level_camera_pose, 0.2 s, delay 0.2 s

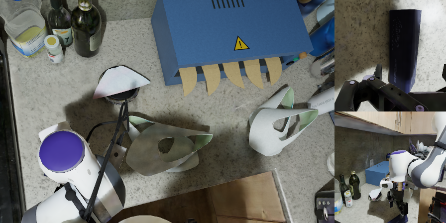R -56 855 75, 0 100 0, -31 0 -95, 88. Camera 953, 21 94 28, 98 -22 0
R486714269500600500469500405088

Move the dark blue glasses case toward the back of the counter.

R486723269500600500468500405088
